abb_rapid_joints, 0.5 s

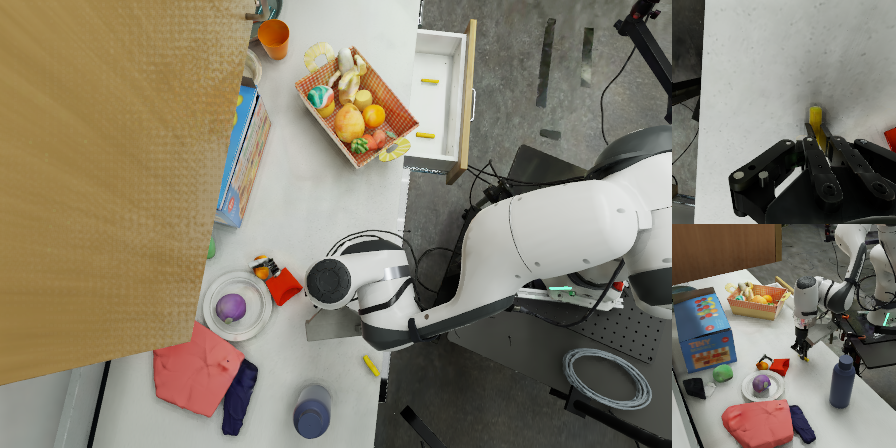R joints 21 23 10 -115 -7 136 95, 517 305 14, -1 -1 -100, 87 50 -1, 11. Camera 496 343 995, 8 -18 -98, -91 -41 0
MoveAbsJ [20.9,22.8,10.0,-115.1,-6.9,136.3,95.1], vmax, fine, tool0;
g_MoveTo 11.5;

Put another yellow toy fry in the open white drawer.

MoveAbsJ [18.2,12.2,10.3,-121.0,-4.5,132.8,86.8], vmax, fine, tool0;
g_MoveTo 0.0;
